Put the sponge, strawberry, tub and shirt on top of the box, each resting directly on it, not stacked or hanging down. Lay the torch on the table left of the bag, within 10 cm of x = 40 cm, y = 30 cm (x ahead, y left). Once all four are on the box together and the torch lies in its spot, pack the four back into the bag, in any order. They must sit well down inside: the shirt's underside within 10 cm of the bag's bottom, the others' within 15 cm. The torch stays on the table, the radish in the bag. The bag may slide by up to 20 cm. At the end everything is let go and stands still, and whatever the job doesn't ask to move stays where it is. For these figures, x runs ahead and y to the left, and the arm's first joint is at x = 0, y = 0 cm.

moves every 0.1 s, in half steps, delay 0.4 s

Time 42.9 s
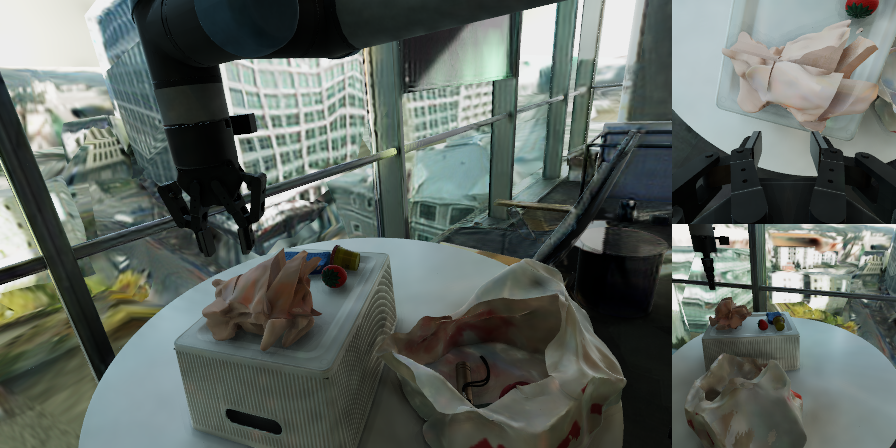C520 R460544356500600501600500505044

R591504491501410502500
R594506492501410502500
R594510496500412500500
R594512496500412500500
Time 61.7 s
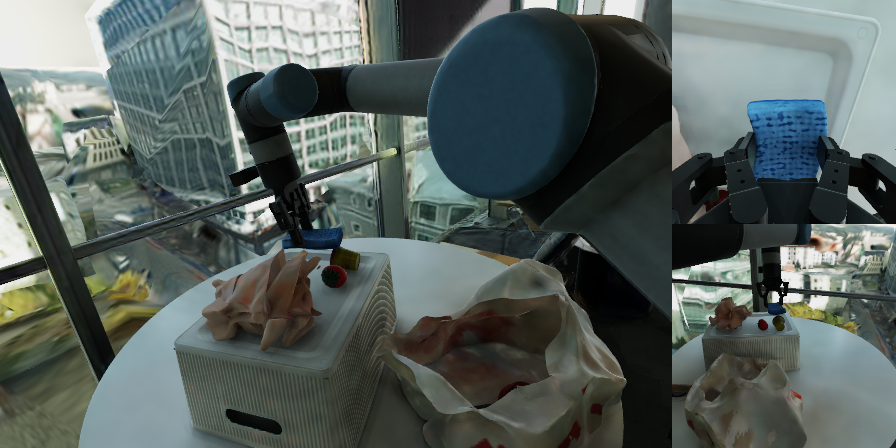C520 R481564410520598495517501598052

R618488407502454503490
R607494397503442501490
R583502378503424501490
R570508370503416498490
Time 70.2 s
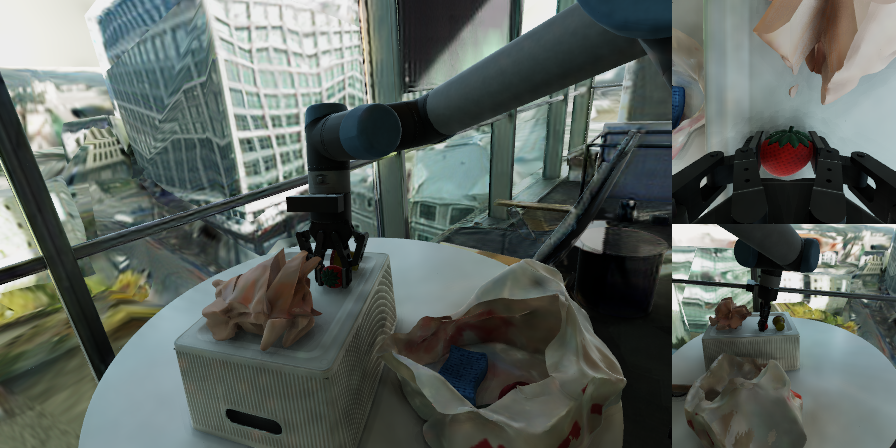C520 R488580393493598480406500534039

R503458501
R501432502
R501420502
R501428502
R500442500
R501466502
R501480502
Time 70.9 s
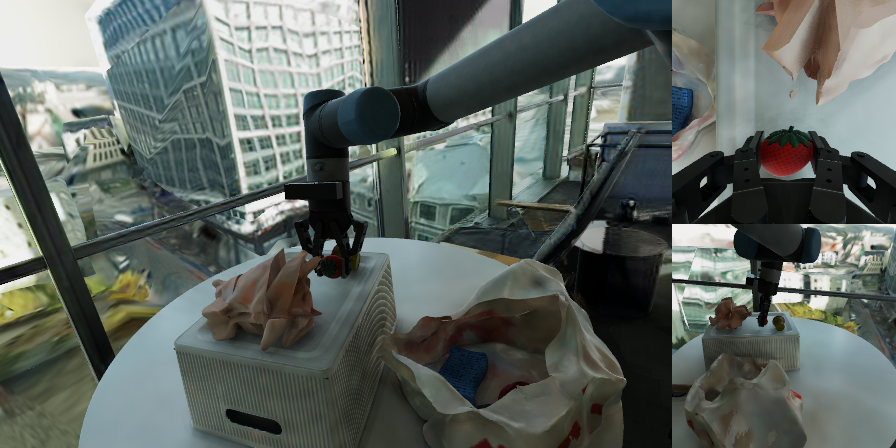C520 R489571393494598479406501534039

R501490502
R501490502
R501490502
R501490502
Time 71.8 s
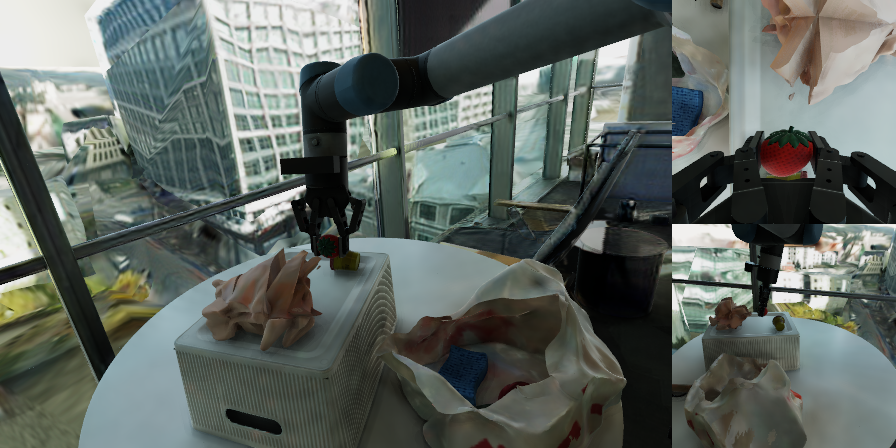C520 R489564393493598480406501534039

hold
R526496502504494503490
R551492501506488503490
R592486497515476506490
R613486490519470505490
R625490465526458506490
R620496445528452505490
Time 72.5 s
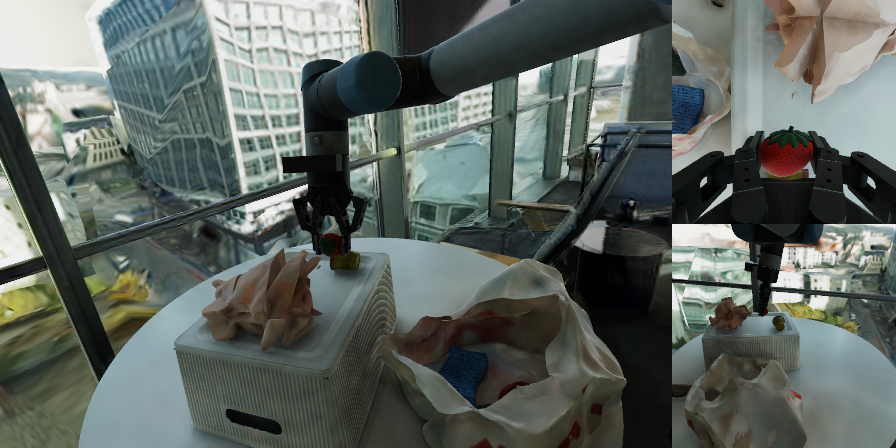C520 R493564393493598482405499531039

R600506412533444502490
R583512394535442501490
R561524379538438499490
R550532381538436499490
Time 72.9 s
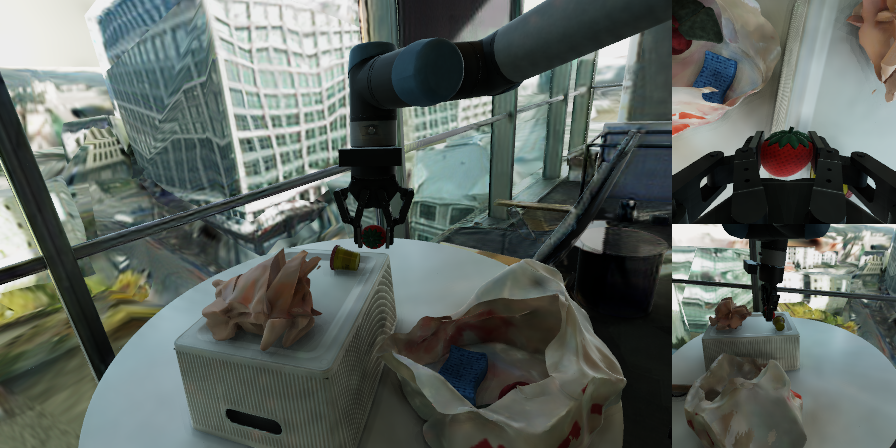C520 R513562388492600494401493507039

R531568412529452498490
R516598446520466498490
R499622489508484498490
R490628510503490498490
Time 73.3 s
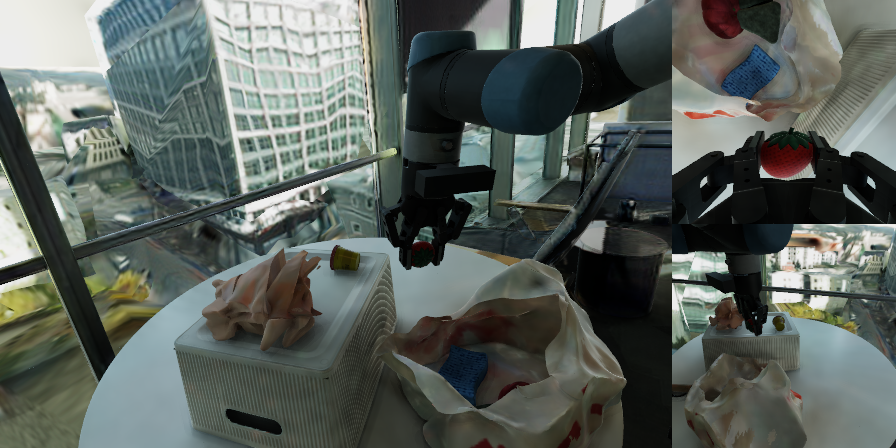C520 R527565368490598515406495467038

R484628525
R486626524
R487618521
R488614520
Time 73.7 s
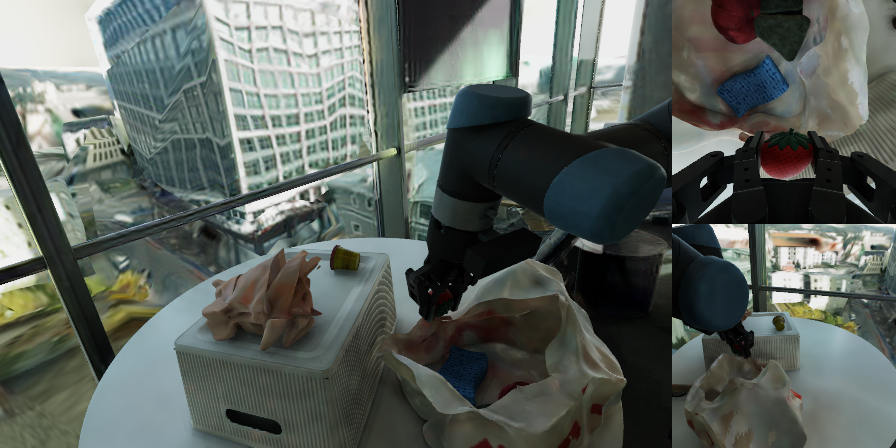C520 R528583363488597522412500453038

R492590514
R496568509
R497546506
R497542506
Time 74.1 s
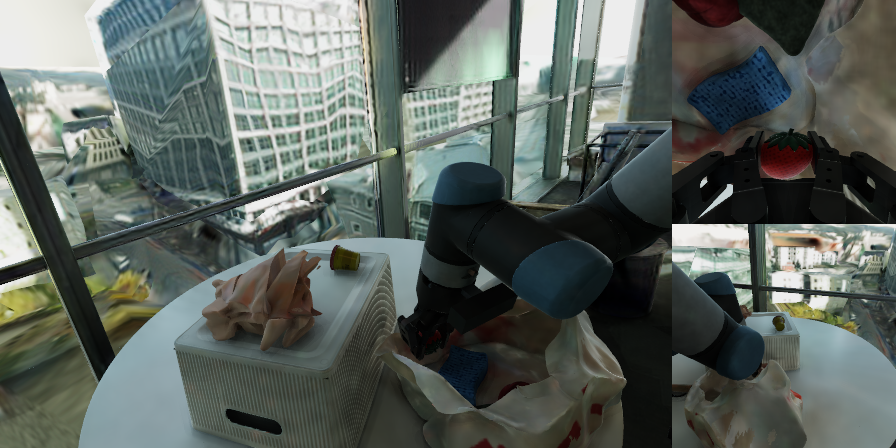C520 R525604368488597522412500453038

R497528504
R500516500
R501506497500500500515
R501506497500500500515
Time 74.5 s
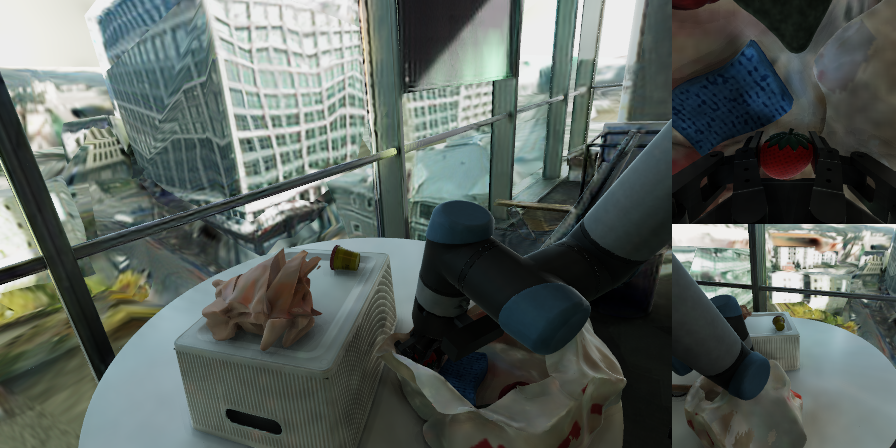C520 R524614370488597522412500453038

R501506497500500500515
R501506497499500498510
R501504497
R501504497
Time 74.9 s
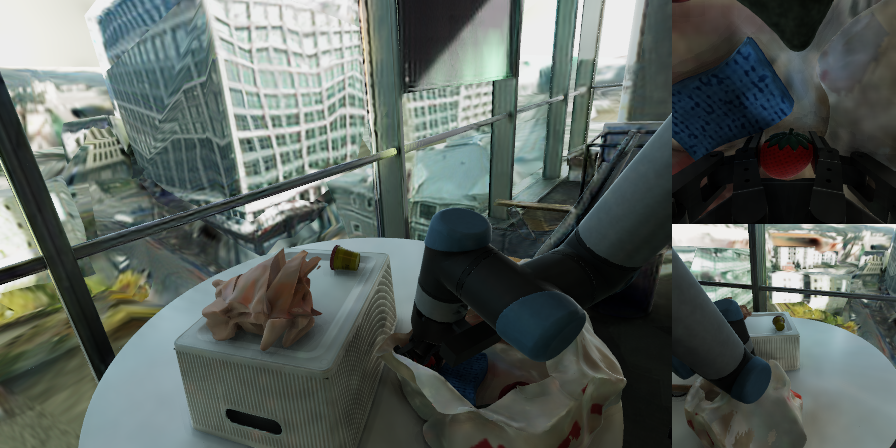C520 R524615370488597523412500453043

hold
hold
hold
hold
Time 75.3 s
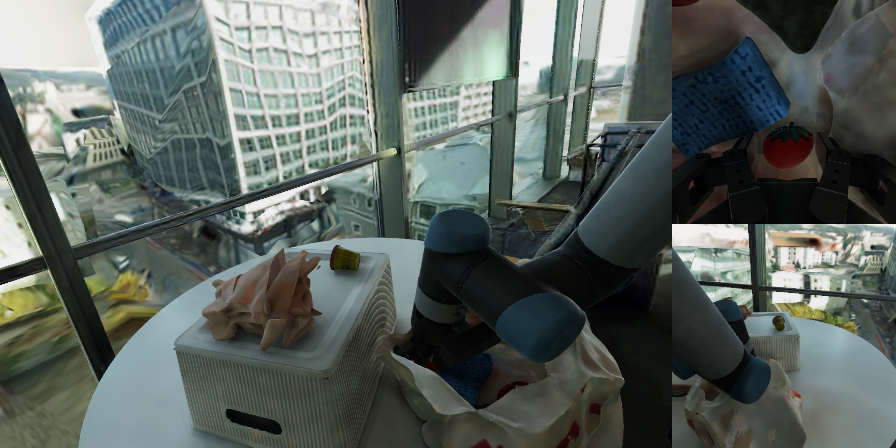C520 R524615370489597522412501453053

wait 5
R503474494
R507448487
R511406478
R513384474
R514362472
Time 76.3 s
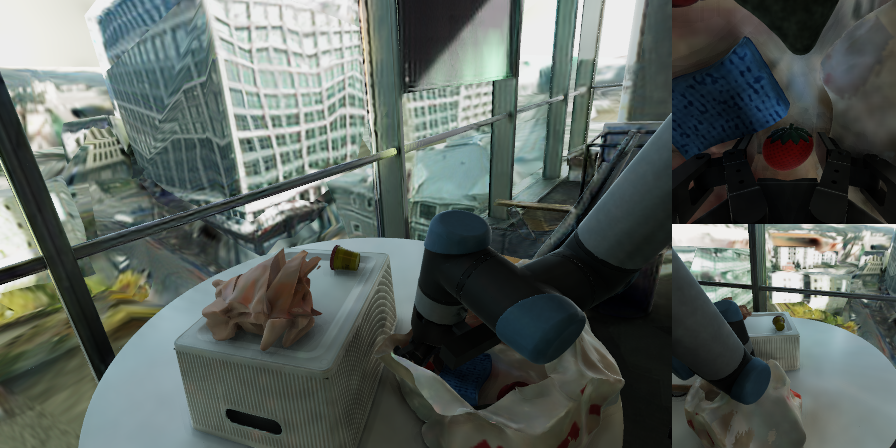C520 R524615370489597522412501453053

R517358472
R514356492501502502512
R511358512501506502512
R503392535499538503511
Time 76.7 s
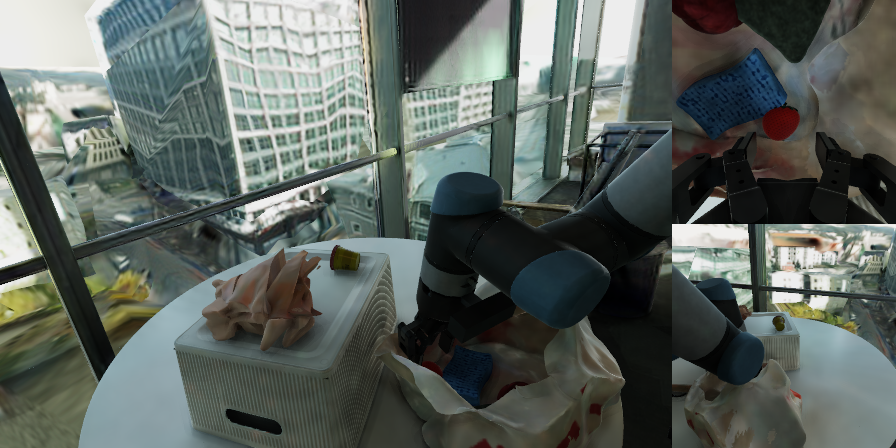C520 R526597365489597521412501453053

R500428541495566503500
R496458555493588504500
R496464564492588502500
R495472574492588502500
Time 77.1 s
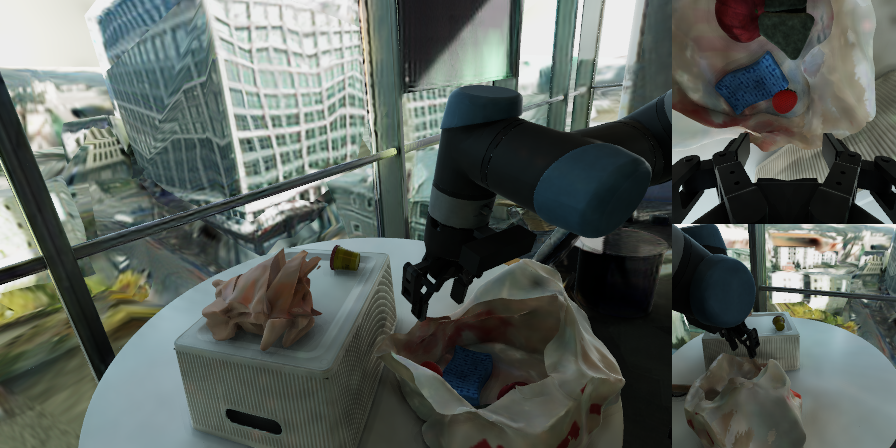C520 R529573365490597521409500458065

R493476577492586502500
R486480578490586503500
R482480579492588502500
R475482574492588502500
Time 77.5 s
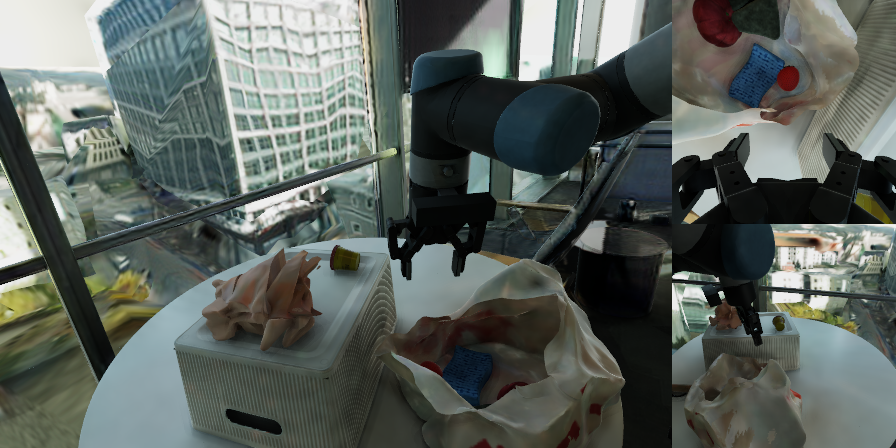C520 R528567375500598518401498513065

R470484569492588502500
R454486569494588501500
R443486570496588497500
R422488566501588493500
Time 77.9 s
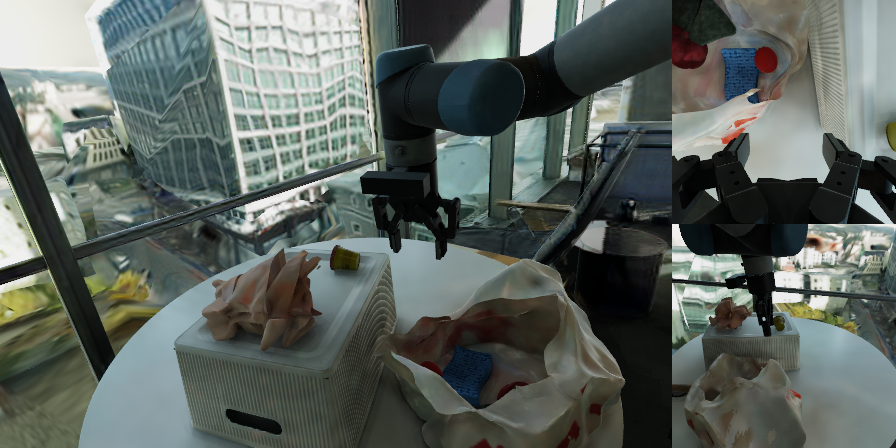C520 R525565388507599510423499564065

R411488563503586489500
R398492555505584488500
R393494550505582488500
R410496536502566492500
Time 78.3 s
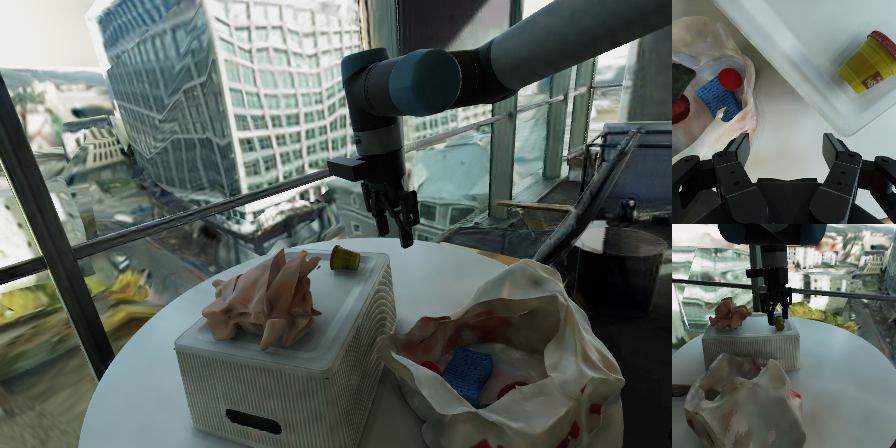C520 R515563400512599501469503595065

R430496527502548495500
R467496514501522497500
R486496508502510499500
R499496503
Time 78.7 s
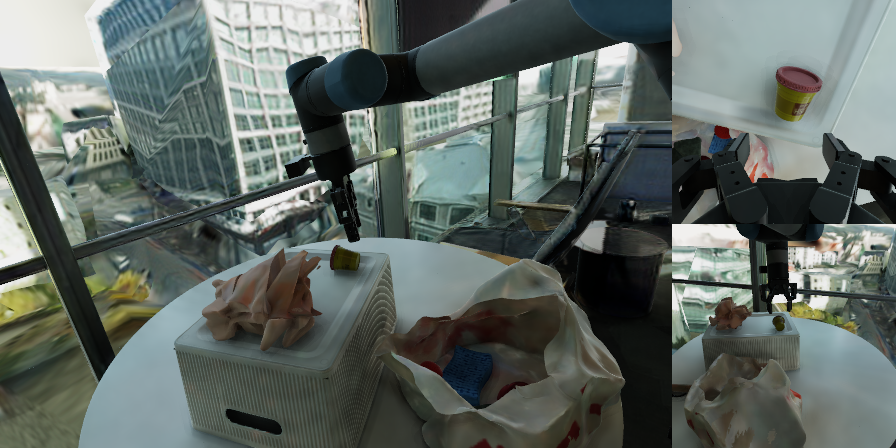C520 R496562409519598495520501598065

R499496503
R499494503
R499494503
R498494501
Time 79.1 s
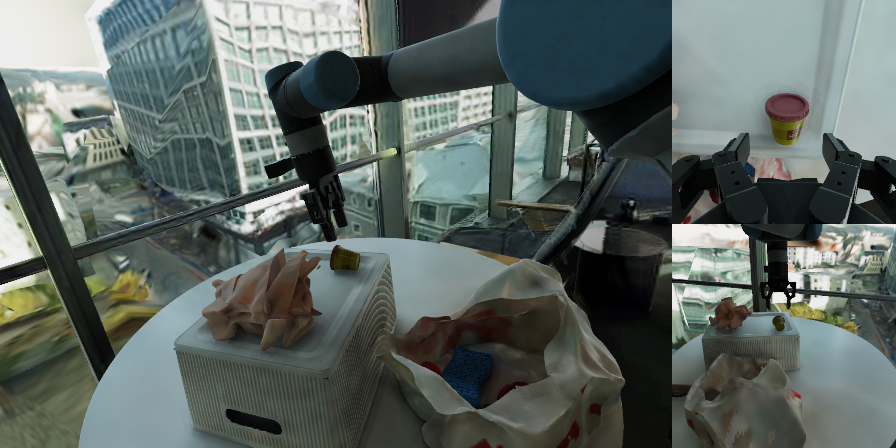C520 R492563410520598493530501595065

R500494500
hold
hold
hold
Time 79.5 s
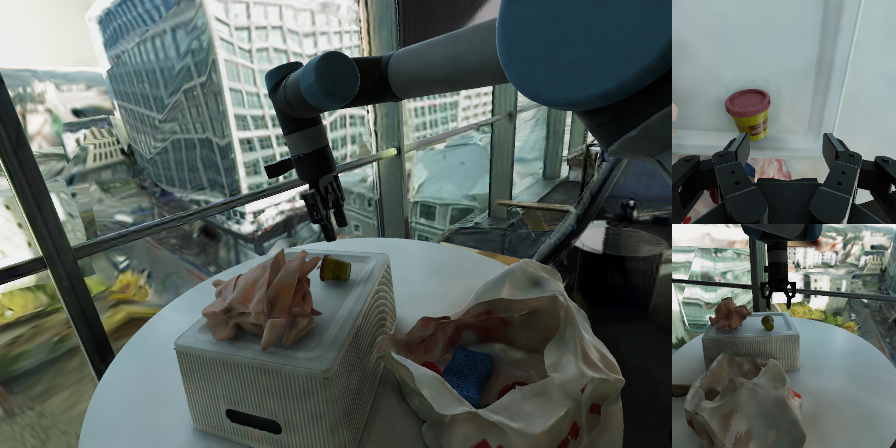C520 R492563410519598493530500595065

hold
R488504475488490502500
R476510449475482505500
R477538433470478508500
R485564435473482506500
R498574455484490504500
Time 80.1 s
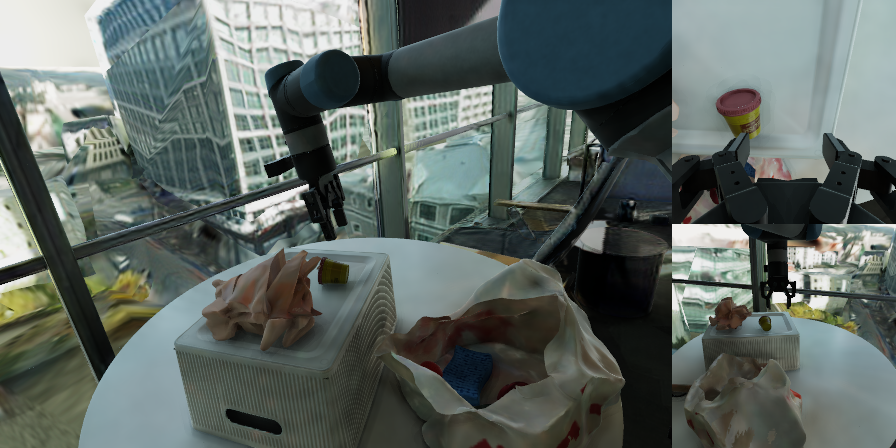C520 R491562409519598492529502596065

R503562473494496501500
R507550487
R506542490
R503524494
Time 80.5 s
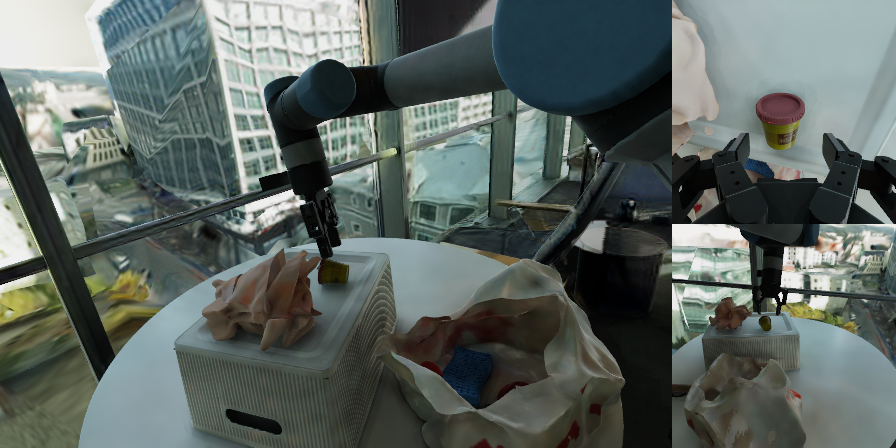C520 R488571398517596478517519597065

R503512496
R501500497500500500460
R501500497500500500460
R501500497500500500460
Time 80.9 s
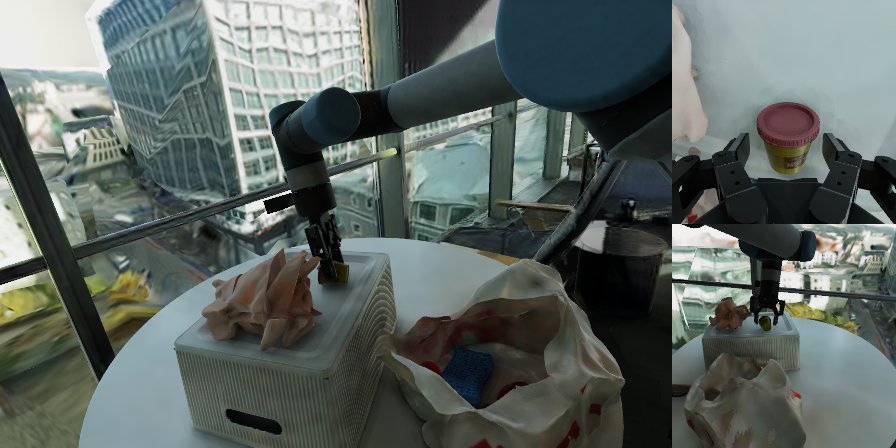C520 R489579397517596478517519597065

R500500500500500500460
R500500500500500500460
R500500500500500500460
R500502500499500498460
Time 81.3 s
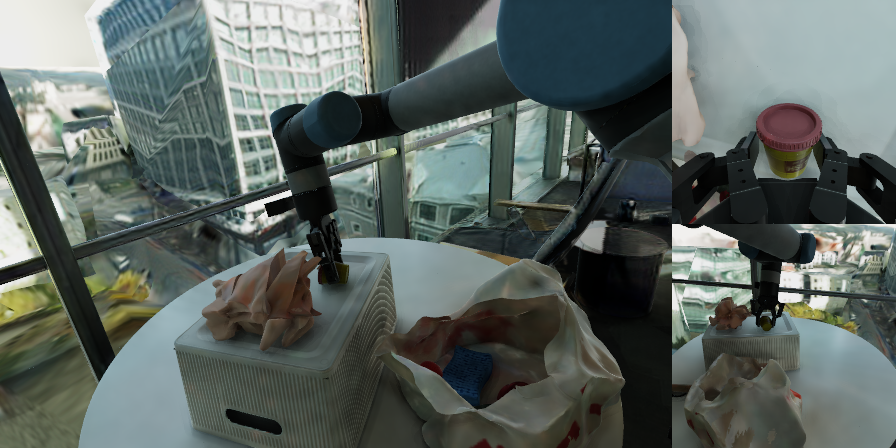C520 R489578396517596478517519597041

hold
hold
hold
hold
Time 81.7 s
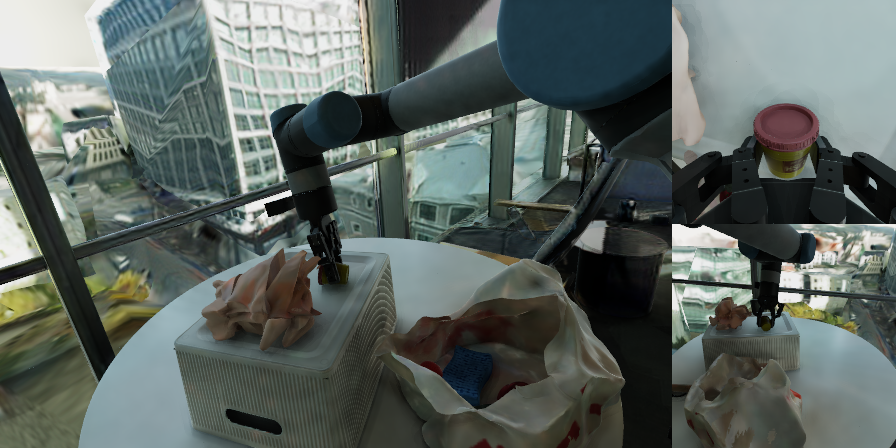C520 R489578396517596478517519597041

R500482500
R500462500
R500440500
R500430500
R500436500
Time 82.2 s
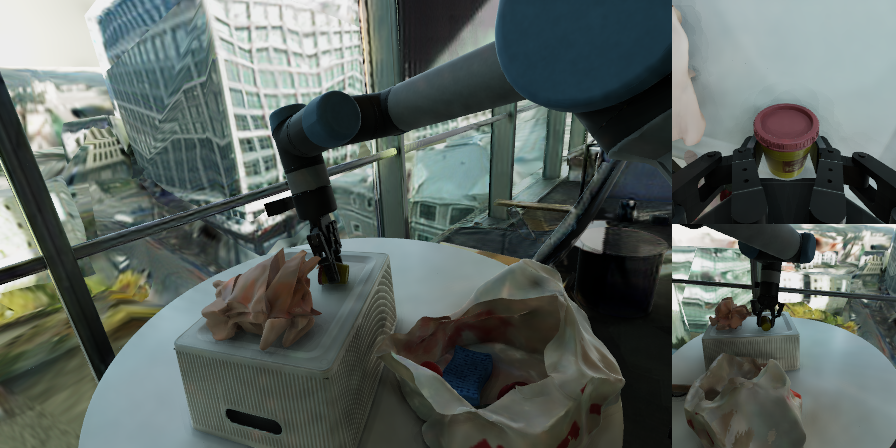C520 R489578396517596478517519597041

R500448500
R500470500
R498482501
R498492501
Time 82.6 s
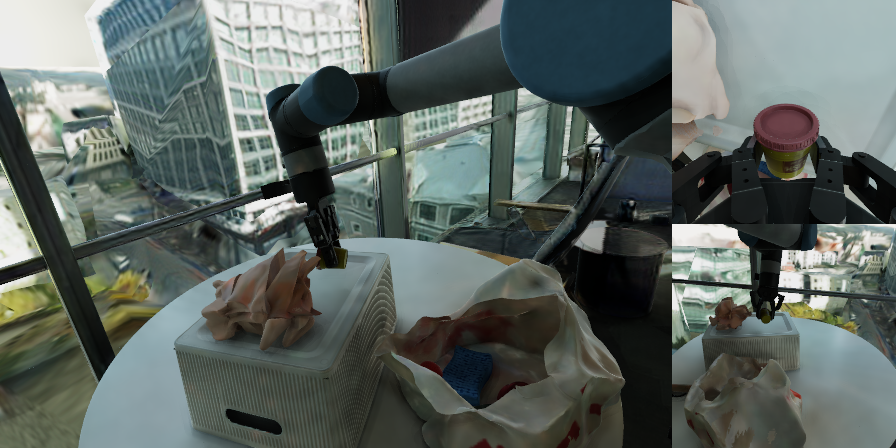C520 R490568396517596477517520596041

R500492500
R500494500
R500494500
hold
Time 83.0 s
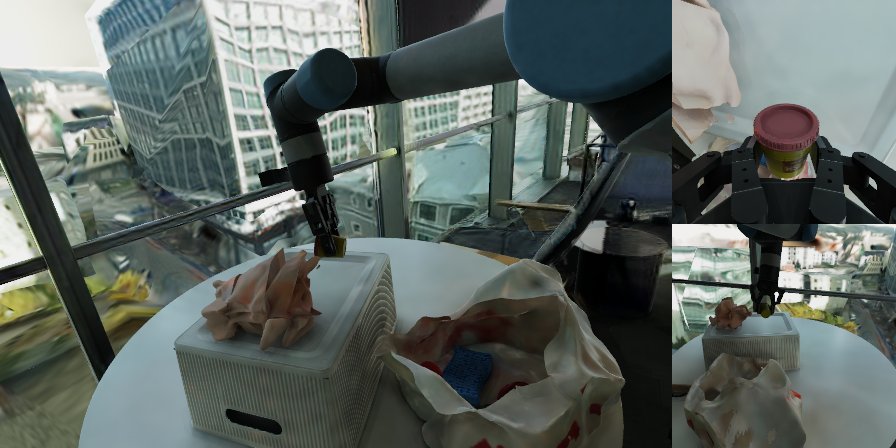C520 R489564396517596478517519597041

hold
hold
R529494498502488503490
R556490494504478507490
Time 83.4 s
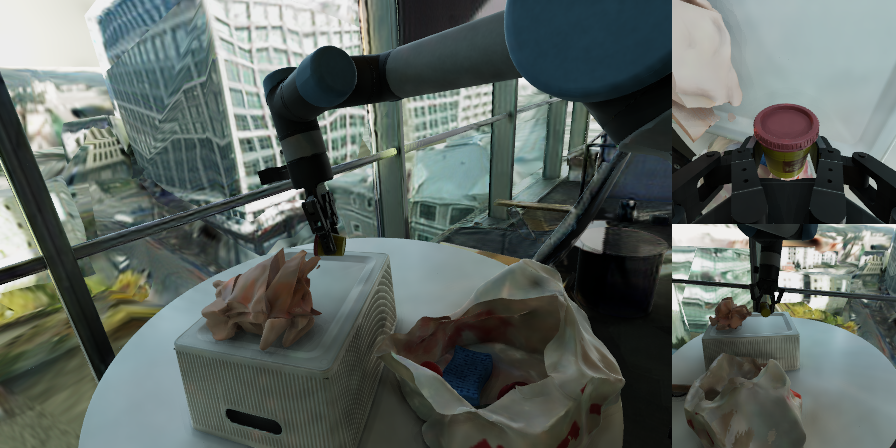C520 R489564396517596478517519597041

R599486481508460510490
R622484473509452511490
R632492450510436510490
R622496435512426509490
R602508407515416506490
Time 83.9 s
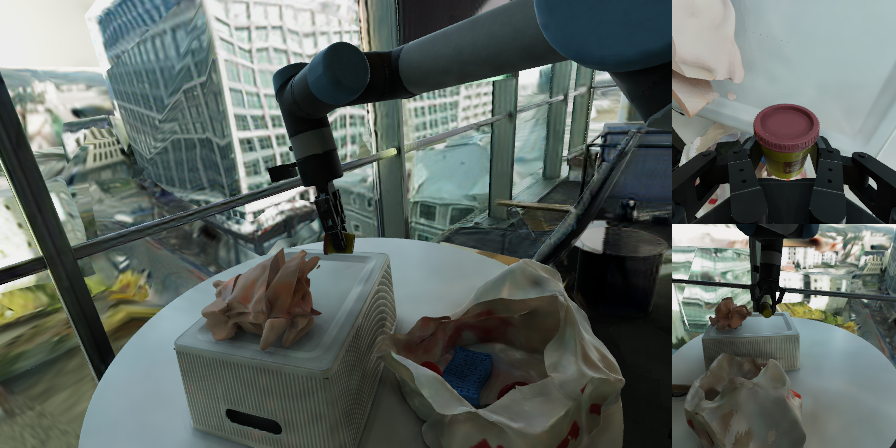C520 R498563395516597482505518598041

R589512396516412505490
R572524391517410502490
R564532396517410502490
R550568424513432499490
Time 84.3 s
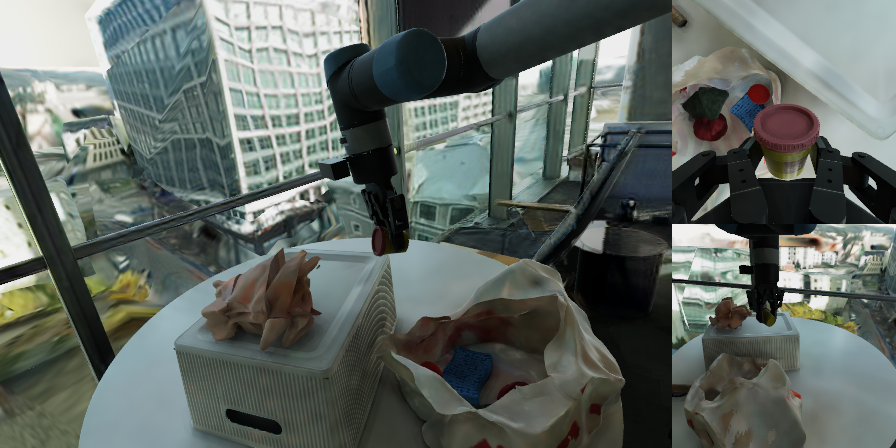C520 R521562383516599497460509591041

R540598453509454500490
R527626492504480500490
R520632512502488499490
R515632524
